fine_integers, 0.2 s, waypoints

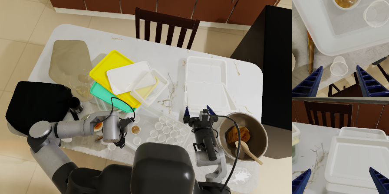R 441 -224 173, 95 14 -28, 16 -99 3, 103. L 243 178 89, 2 0 -100, -66 -75 -1, 62. Camera 38 22 1218, 38 2 -92, 10 -99 2
44121,-22429,17279,-24475,-2176,-18421,10340,24260,17846,8940,-29368,11084,-298,6172

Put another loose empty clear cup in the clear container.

44121,-22429,17279,-24475,-2176,-18421,10340,22297,19718,8756,-29471,10822,-139,6292
